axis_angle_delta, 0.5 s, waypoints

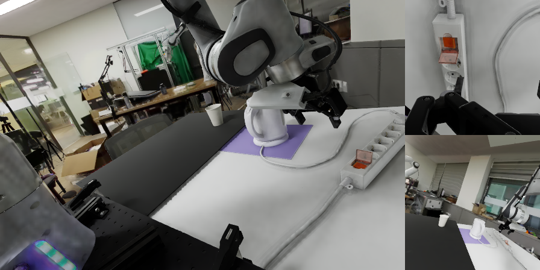R 554 -311 141, 32 -20 -92, 37 93 -7, 88. Camera 26 -420 391, 66 66 -36, 58 -76 -30

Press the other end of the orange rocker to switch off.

position: -0.2 -2.9 -5.5; rotation: -0.56 -0.83 -0.01 1.7; gripper: 8.7
